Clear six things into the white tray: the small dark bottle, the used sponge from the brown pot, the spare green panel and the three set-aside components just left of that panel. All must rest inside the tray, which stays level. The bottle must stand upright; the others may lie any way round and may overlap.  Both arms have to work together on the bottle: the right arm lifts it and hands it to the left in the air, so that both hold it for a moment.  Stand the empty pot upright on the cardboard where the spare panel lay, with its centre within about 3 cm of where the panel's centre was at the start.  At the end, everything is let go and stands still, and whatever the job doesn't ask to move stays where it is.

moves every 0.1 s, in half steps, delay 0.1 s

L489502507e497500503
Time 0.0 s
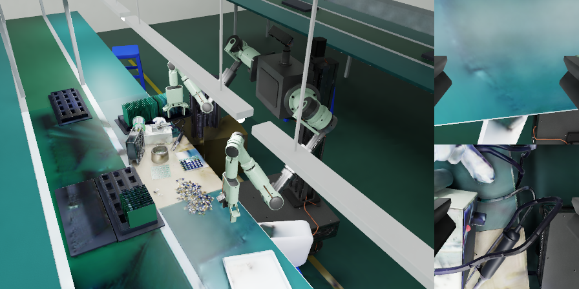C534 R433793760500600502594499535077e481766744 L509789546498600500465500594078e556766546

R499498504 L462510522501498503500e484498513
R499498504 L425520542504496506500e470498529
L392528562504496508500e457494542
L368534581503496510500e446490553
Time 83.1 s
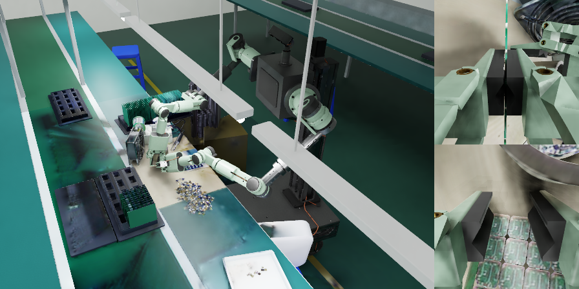C534 R410814670477597505595522524027e473750727 L419801651436553556487421560001e537758559

R498502495 L501502498
R500502496
R500502494
R500502494
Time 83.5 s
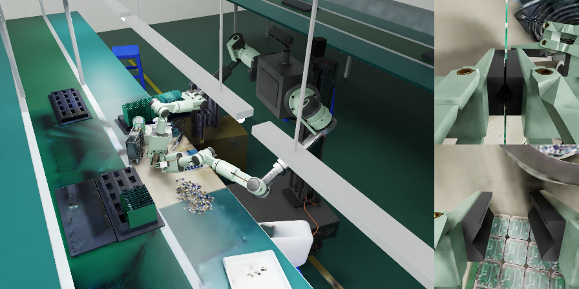C534 R410814670477597505595522524027e473750727 L419801651436552556487421559001e537758559

R500502496
R500502496
R500502494
R500502496
R500502496
R500502494
R500502494
R500502496
R500502496
R500502494
R500502494
R499490497 L501494498
R498478499 L501490496
R499478502 L501488496
R501478503 L501490496
R502474501 L500490496
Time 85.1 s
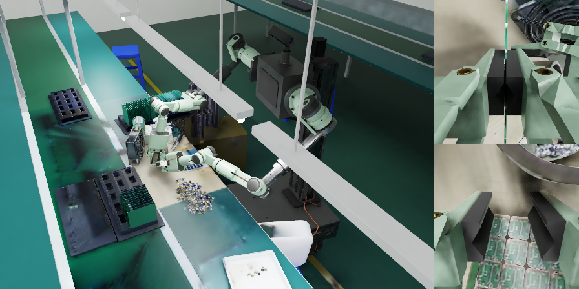C534 R410811670477597504595522523027e473750728 L419799651436552557487420559001e537758558

R503472499 L500492496
R504472501 L501492496
R504472501 L502492494
R502474501 L500492494
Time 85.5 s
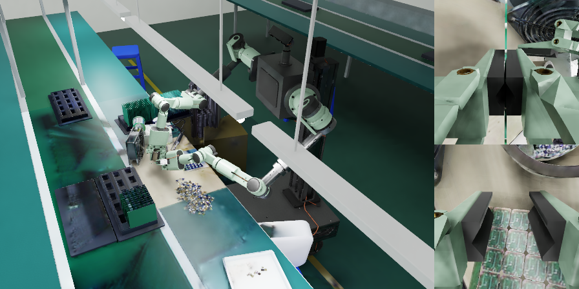C534 R411806670477597504595522523027e472749727 L419797651436552557487420558001e537757558

R500486500 L499496497
R508486503500500500506 L499496497
R515480506500500500506 L501492496
R517480506500500500505 L501490496
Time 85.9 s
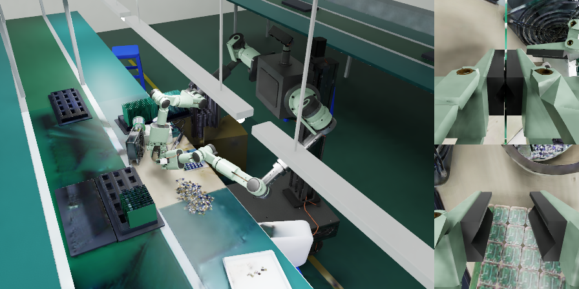C534 R412800670476597503595522523029e471748726 L419795650436552557487420558001e537757557

R515480506 L500490496
R515482506 L500490496
R515484506 L500492496
R513484505 L500494496
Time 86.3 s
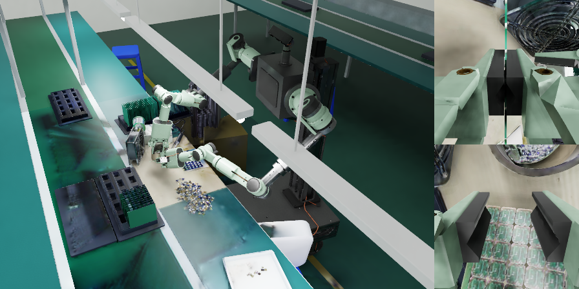C534 R415796671477597503595522523031e472748727 L420792650436552557487420558001e537756556

R509486503 L501496498
R506482502500500500507 L501492498
R504476501500500500507 L499488497
R504474501500500500505 L499486497
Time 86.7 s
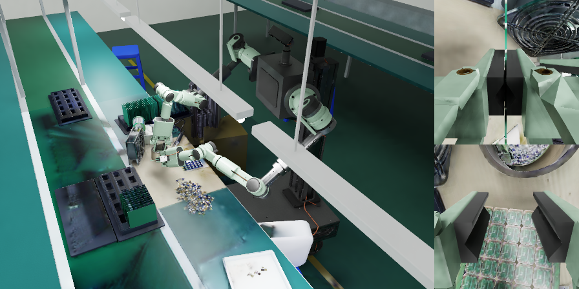C534 R418792672477597503595522523035e472748726 L420791650436552557487420558001e536756556

R504472501 L501486498
R502472501 L499486497
R502476501 L499490497
R502488501 L501496498
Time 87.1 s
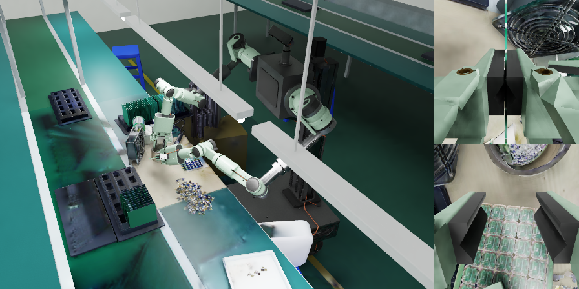C534 R419787672477597503595522523037e471746725 L420787650436552557487420558001e536755556

hold
hold
hold
L502498484502498501499e510504491
L510488444508492503499e540520468
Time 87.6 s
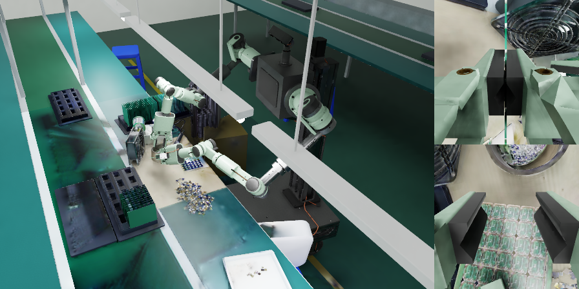C534 R419786672477597503595522523037e471745725 L420787649436551557487419558001e538756554

L521472386514484507499e584538441
L537458326519476513499e626546419
L557440278516470519499e660542408
L579420246509466522499e684524406
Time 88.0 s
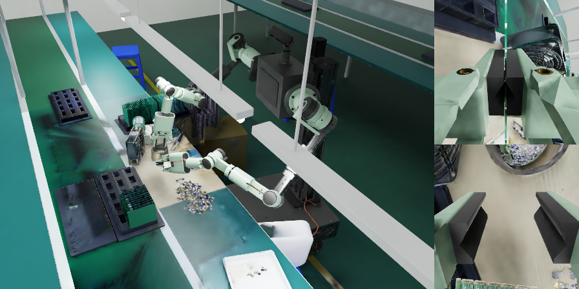C534 R419786672477597503595522523037e471745725 L425777620424539552487412546001e557762541

L601398239498464527499e693500412
L618380258490468528499e689478423
L624372299481474527499e671458436
L614378353478480524499e642448450
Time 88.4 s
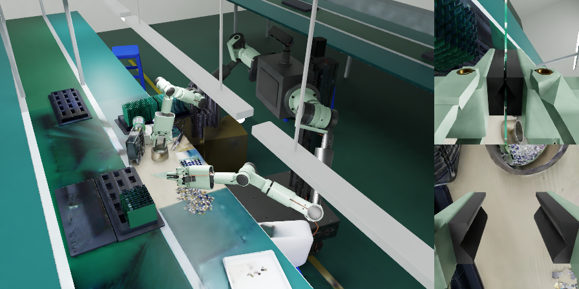C534 R419786672477597503595522523037e471745725 L444755572409523534494411544001e592763525

L591402406481486516499e604452466
L554440452488492508499e558468481
L519480484495498502499e522488493
L503498497
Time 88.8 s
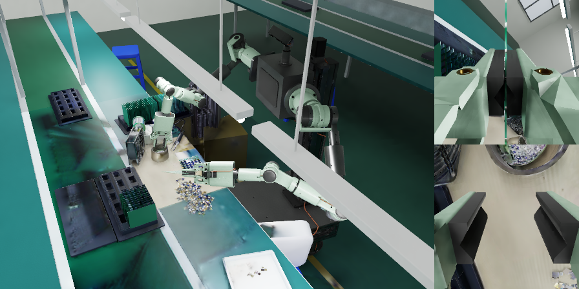C534 R419786672477597503595522523037e471745725 L463733550403513521500417555001e615753517

hold
hold
hold
L507516475501494498499e512504507
L528560412505478487499e547514524
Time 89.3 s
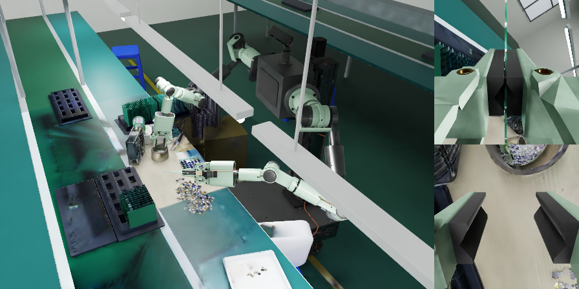C534 R419786672477597503595522523037e471745725 L464733549403513520500417555001e618753518

L569614336510458474499e586520545
L629658279511442464499e621516564
L695684250512430455499e641504580
L630610356508458473499e584498548
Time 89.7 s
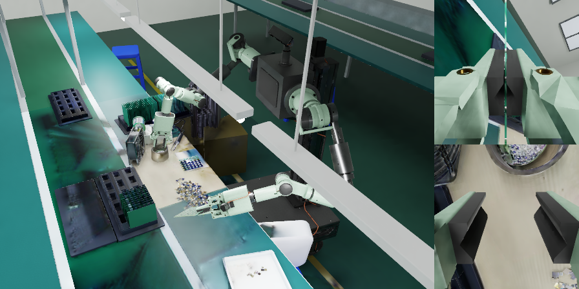C534 R419786672477597503595522523037e471745725 L484759510407534488464417543001e635756528

L660600367506458472499e581488551
L748620321506440462499e610476573
L666576393503462474499e570480547
L632546432503472482499e551480536
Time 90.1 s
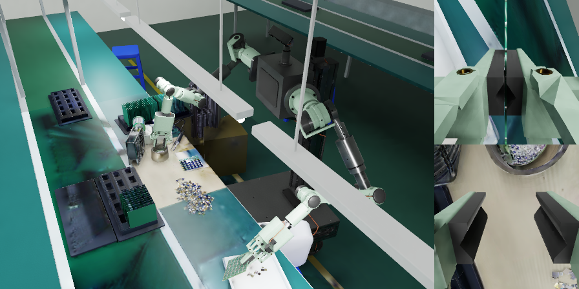C534 R419786672477597503595522523037e471745725 L521782479426554460435427521001e655754540

L631540435502472484499e548482537
L569522468499486491499e525490520
L510504495
hold
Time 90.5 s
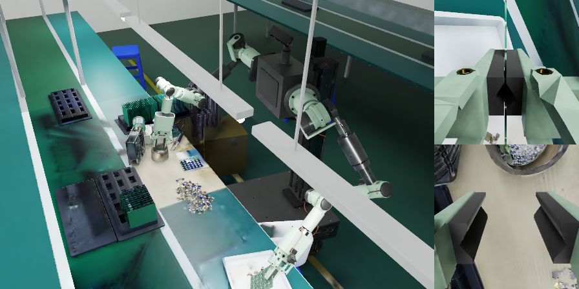C534 R419786672477597503595522523037e471745725 L543789467439561449426434510001e663750545

hold
hold
L500510504
L500522506
L499528508
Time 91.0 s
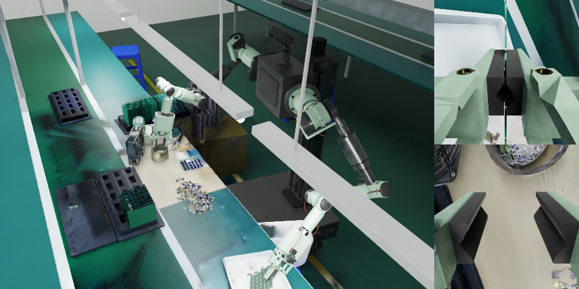C534 R419786672477597503595522523037e471745725 L543789468439561449426433510001e663751546

L498516506
L499512504
L499518504e501500503
L499516502e503498499
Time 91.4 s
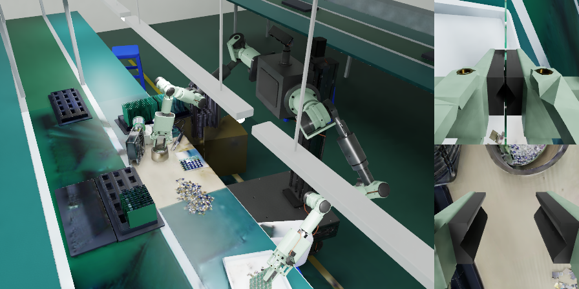C534 R419786672477597503595522523037e471745725 L542794469439560449426433510001e662753549

L500508500
L500496500500500500524
L502486501500500500524
L510498502500500500520
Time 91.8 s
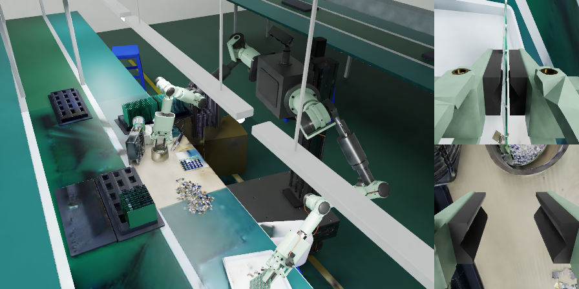C534 R419786672477597503595522523037e471745725 L542795469439561449426433510013e663753549

L519512501
L523516500
L525516501
L517510500
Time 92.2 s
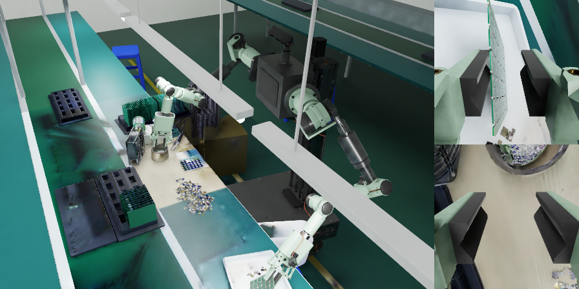C534 R419786672477597503595522523037e471745725 L545796470438560450426433510024e665752551

L515514499
L517520500
L519522501e512488507
L519520501e513488505
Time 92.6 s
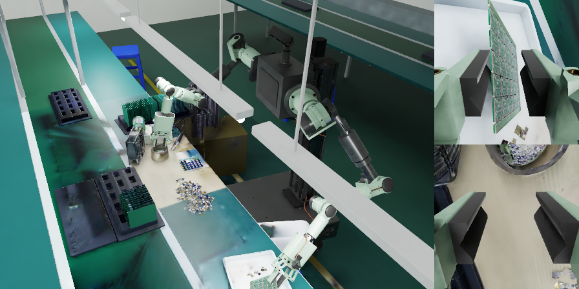C534 R419786672477597503595522523037e471745725 L549800470438560449426433510024e668750554

L515518499
L517508500
L523502500
L523500500
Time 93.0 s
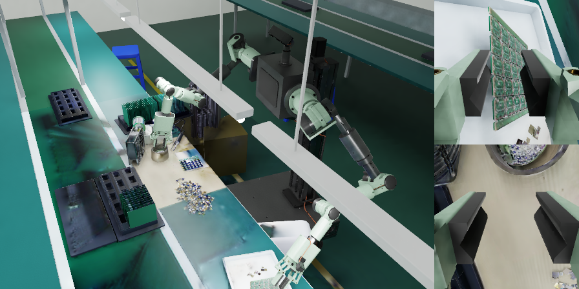C534 R419786672477597503595522523037e471745725 L553803470438560449426433510024e670748555

L521500501
L515502499
L506490500500500500507
L500474500500500500507
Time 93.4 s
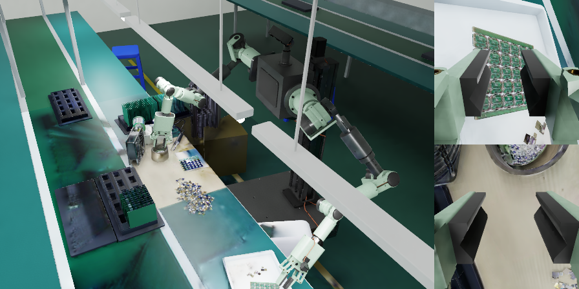C534 R419786672477597503595522523037e471745725 L556803470438561450426433510024e673746556

L501472498500500500505
L503472499
L502474501
L500476500
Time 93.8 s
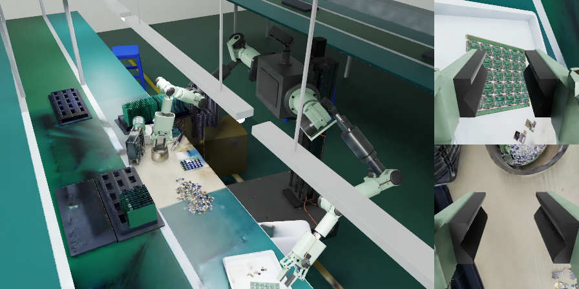C534 R419786672477597503595522523037e471745725 L557797470438560450426433510029e675742555

L500486500e504484489
Le503490492
hold
hold
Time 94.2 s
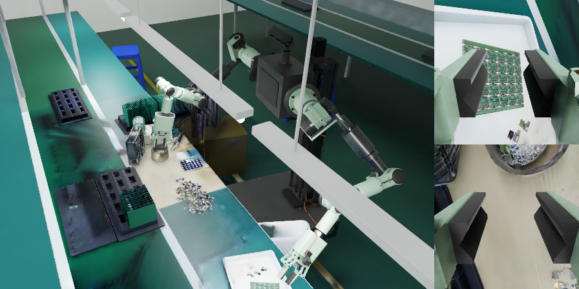C534 R419786672477597503595522523037e471745725 L557794469439560449426433510029e675740553

hold
R497500503e499502502
R490496515e499502504
R481490534501496498500e498506510
R473488550499494497500e497508514
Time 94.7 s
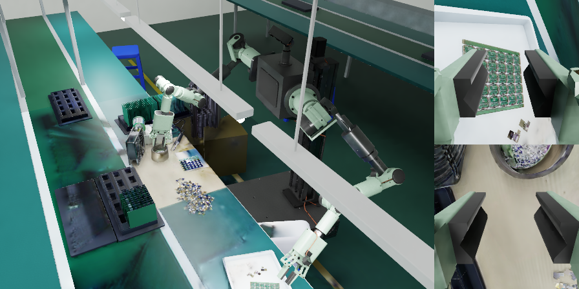C534 R417784674477597503594522524037e470746725 L557794469439560449426433510029e675740553

R467488567500496496500e496512518
R464490585500498494500e492510521
R463490599500500494500e493514525
R466494615500500494500e494514528
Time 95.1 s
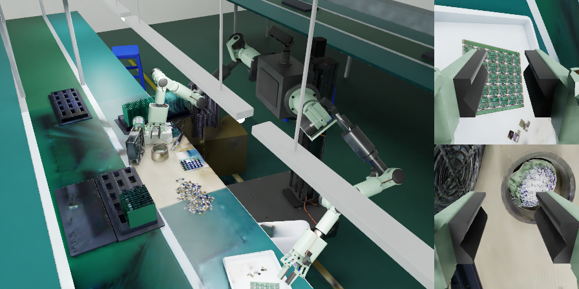C534 R410782690480598502594518529037e469748729 L557794469439560449426433510029e675740553

R474502627499500491500e493516530
R484508635500502489500e493516531
R492510636500504489500e493514531
R502514633500506489500e493514531
